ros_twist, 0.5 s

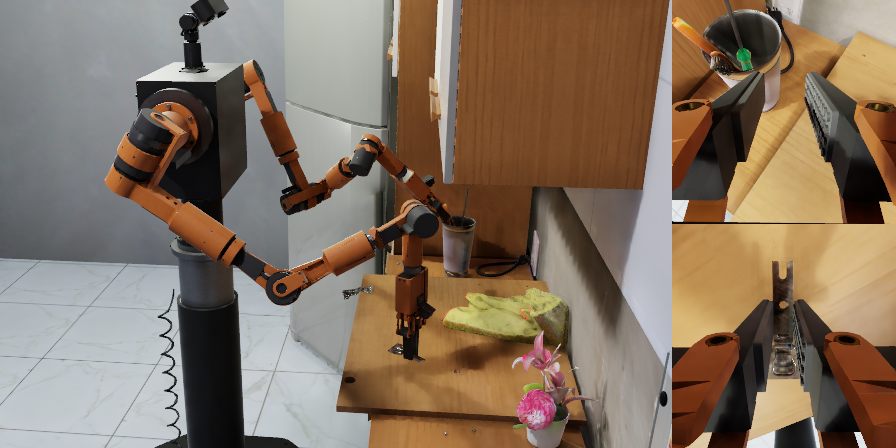R 530 -244 78, 2 -1 -100, -48 -88 0, 13. L 597 263 226, 58 41 -71, 55 -84 -3, 27. Camera 536 -1772 932, -11 93 -34, 99 11 0

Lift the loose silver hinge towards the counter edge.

right_twist: {linear: {x: -0.082, y: 0.256, z: 0.003}, angular: {x: 0.01, y: 0.02, z: 0.53}}
right_gripper: {position: 0.006}
left_twist: {linear: {x: -0.221, y: -0.079, z: -0.129}, angular: {x: -0.23, y: 0.62, z: -0.48}}
left_gripper: {position: 0.066}
